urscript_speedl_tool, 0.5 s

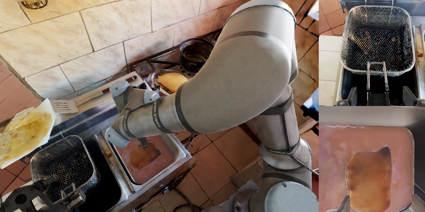R -83 776 322, 21 92 -33, 49 -39 -78, 87. L -270 559 51, -29 88 38, 79 0 61, 69. Camera 1562, 0 82 57, 100 0 0

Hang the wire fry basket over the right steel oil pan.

speedl(in_tool([-0.005, -0.047, 0.089, -0.02, 0.00, 0.00]), a=5) # right
rq_move(1) # right
speedl(in_tool([0.000, 0.000, 0.000, 0.00, 0.00, 0.00]), a=5) # left
rq_move(55) # left
